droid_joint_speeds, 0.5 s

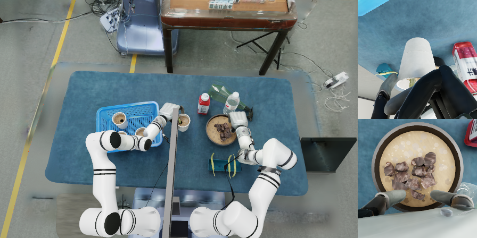R joints 60 -73 -6 -91 -24 51 -29, 475 -287 96, -2 21 -98, 99 11 0, 39, tips -6 96 122, -19 125 149, -21 81 87, -36 80 73, -52 81 66. L joints -93 -81 5 -86 16 42 7, 482 -12 157, -16 -59 -79, 96 -27 0, 70, tips 5 79 137, 17 139 148, 23 71 93, 31 80 72, 46 87 62. Camera 16 -29 1314, 38 2 -93, 1 -100 -2

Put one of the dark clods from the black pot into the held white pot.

[0.00, -0.10, -0.06, 0.11, 0.03, 0.01, -0.04, 0.50, 0.000, 0.000, 0.000, 0.000, 0.002, 0.000, 0.000, 0.000, 0.000, 0.000, 0.000, 0.000, 0.000, 0.000, 0.000, 0.00, 0.00, 0.00, 0.00, 0.00, 0.00, 0.00, 0.52, 0.000, 0.000, 0.000, 0.000, 0.000, 0.000, 0.000, 0.000, 0.000, 0.000, 0.000, 0.000, 0.000, 0.000, 0.000]
